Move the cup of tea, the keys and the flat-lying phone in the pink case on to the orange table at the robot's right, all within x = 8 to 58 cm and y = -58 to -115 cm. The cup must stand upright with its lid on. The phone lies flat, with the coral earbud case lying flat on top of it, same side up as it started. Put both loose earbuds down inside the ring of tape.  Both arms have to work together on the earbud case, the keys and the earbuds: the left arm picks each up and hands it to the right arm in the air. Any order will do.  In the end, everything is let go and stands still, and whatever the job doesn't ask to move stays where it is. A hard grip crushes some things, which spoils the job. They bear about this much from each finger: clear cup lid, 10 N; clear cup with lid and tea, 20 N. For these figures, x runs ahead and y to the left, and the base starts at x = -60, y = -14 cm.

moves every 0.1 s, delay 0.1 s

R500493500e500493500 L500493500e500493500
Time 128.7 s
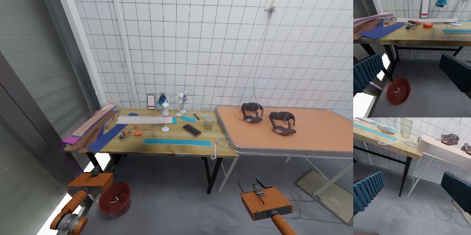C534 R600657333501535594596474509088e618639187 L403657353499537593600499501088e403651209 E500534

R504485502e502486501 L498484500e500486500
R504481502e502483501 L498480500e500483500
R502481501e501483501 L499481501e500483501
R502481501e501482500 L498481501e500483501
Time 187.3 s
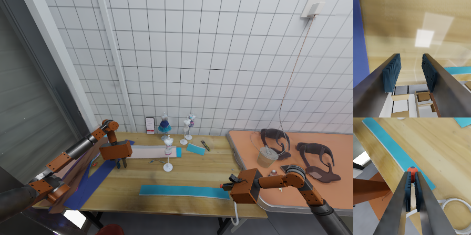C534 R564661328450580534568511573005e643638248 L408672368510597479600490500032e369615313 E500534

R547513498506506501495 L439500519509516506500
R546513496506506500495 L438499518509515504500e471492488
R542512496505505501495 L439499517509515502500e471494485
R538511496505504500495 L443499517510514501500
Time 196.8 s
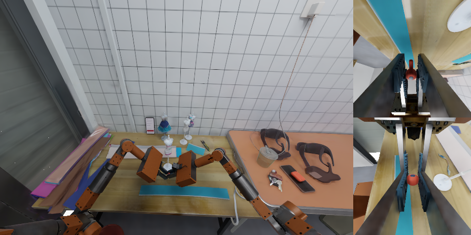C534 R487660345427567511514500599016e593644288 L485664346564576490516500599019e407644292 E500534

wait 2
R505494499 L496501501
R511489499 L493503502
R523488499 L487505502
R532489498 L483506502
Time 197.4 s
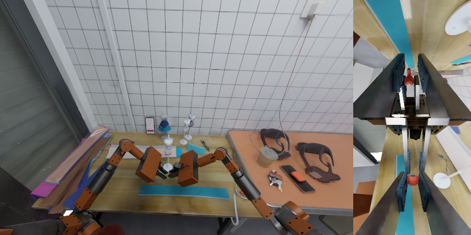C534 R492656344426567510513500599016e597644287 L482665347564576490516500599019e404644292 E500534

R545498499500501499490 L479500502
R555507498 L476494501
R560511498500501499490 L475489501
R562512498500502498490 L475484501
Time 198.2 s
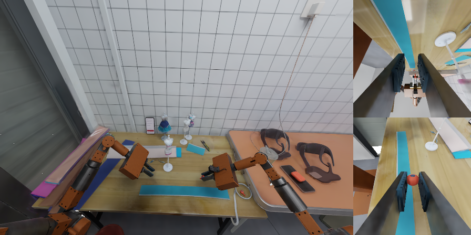C534 R541661341428568511515499599016e629641271 L464658348564576490516500599019e394643293 E500534

R563509498499502498490e529491475 L495497500
R563508497e527491475
R562508497
R563508497499501499490
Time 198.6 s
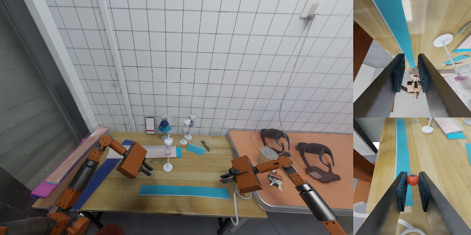C534 R567665340429569512516500599016e642637260 L463657348564576490516500599019e393642293 E500534

R561507497
R560507498500502499490
R551506498
R542504497
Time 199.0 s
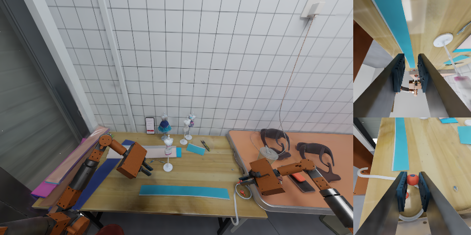C534 R593668338430570513518500598016e651631253 L463657348564576490516500599019e393642293 E500534

R530503498
R521502499499501499490
R510501500
hold
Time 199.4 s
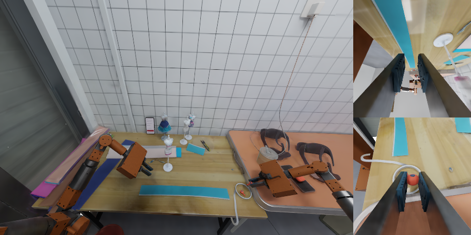C534 R602669337430570512519501598016e654629251 L463657348564576490516500599019e393642293 E500534

hold
hold
R494506500
R489513500
R485521499
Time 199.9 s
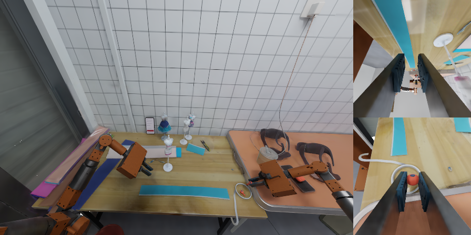C534 R600671338430570513519501598016e653630251 L463657348564576490516500599019e393642293 E500534

R483526499
R490521499
R497515499
R499508500
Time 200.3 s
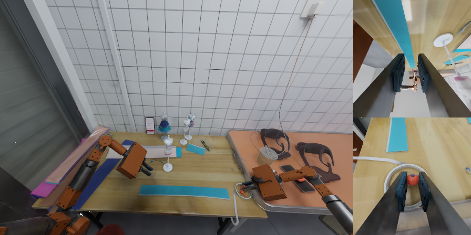C534 R595680338430570513519501598016e650633251 L463657348564576490516500599019e393642293 E500534

hold
hold
hold
hold
R501500500500500500514
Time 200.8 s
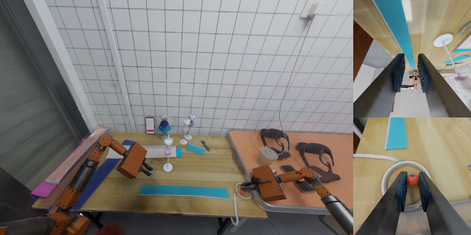C534 R595681338430570513518501598016e649633251 L463657348564576490516500599019e393642293 E500534

R500500500500500500510
hold
hold
hold
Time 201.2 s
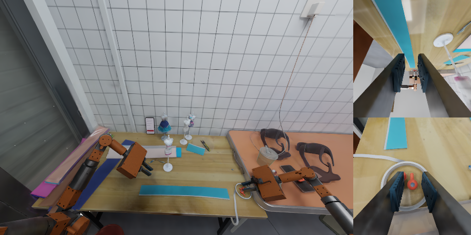C534 R595681338430570513518500598026e649633251 L463657348564576490516500599019e393642293 E500534

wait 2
R502492499
R504484499
R506473497
R507465495
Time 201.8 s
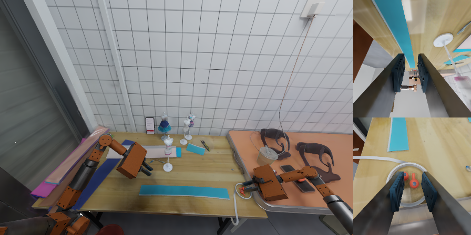C534 R596675336430570512519502598026e652631249 L463657348564576490516500599019e393642293 E500534

R506466486
R503469477
R502478479
R501485485
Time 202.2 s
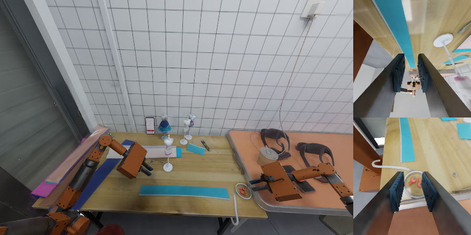C535 R598662329430570513519501598026e657627245 L463657348564576490516500599019e393642293 E500534

R500493492
R500498498
hold
hold
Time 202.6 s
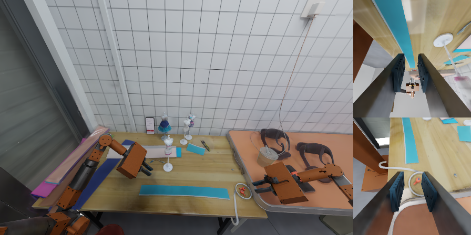C535 R598660327430570512519501598026e658625243 L463657348564576490516500599019e393642293 E500534

hold
hold
hold
hold
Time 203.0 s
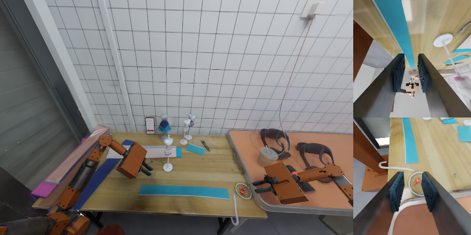C535 R598660327430570512519501598026e658625243 L463657348564576490516500599019e393642293 E500534

hold
hold
hold
hold
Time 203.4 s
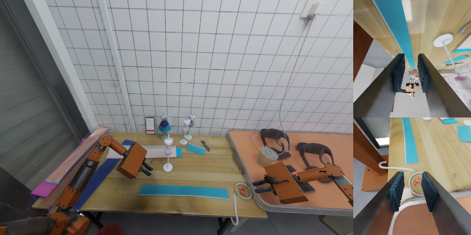C535 R598660327430570512519501598026e658625243 L463657348564576490516500599019e393642293 E500534

hold
hold
hold
hold
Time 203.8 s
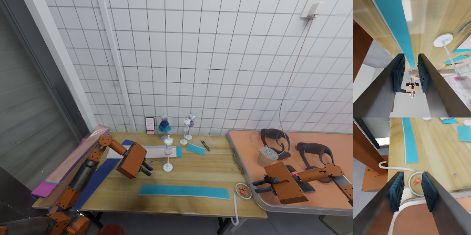C535 R598660327430570512519501598026e658625243 L463657348564576490516500599019e393642293 E500534

done
